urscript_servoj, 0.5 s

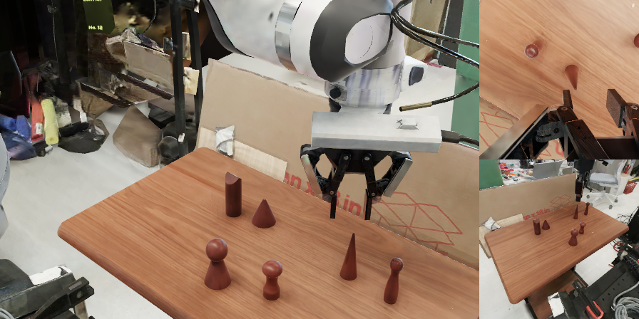R joints -14 30 7 -109 -8 139 -41, 630 -83 120, 1 -2 -100, -62 78 -2, 41. Camera 74 -412 580, 62 59 -52, 69 -72 0
servoj([-0.2492, 0.5208, 0.1272, -1.8958, -0.1341, 2.4290, -0.7092])
rq_move(136)

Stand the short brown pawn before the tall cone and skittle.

servoj([-0.1968, 0.3754, 0.0975, -2.1444, -0.0701, 2.5245, -0.3371])
rq_move(105)
